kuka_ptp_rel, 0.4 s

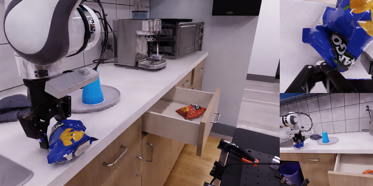R joints 20 28 -3 -114 2 142 4, 582 189 27, 0 0 -100, -19 98 0, 57. Camera 177 443 317, 48 -80 -36, -86 -51 0

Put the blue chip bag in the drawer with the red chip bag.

PTP_REL {A1 0.12, A2 0.14, A3 -0.10, A4 0.16, A5 0.08, A6 -0.05, A7 -0.05}
GRIP(57.5)
